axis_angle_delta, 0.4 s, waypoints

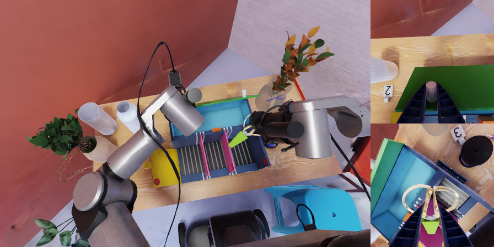R 380 -125 260, 36 -1 -93, -79 -54 -30, 29. L 535 137 265, 52 -2 -85, -3 -100 0, 16. Camera 199 138 895, 37 -2 -93, -19 -98 -5

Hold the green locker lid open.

right position: 0.0 0.0 0.0; gripper: 0.0
left position: 1.4 0.0 0.5; rotation: 0.03 1.00 0.08 3.7; gripper: 1.0
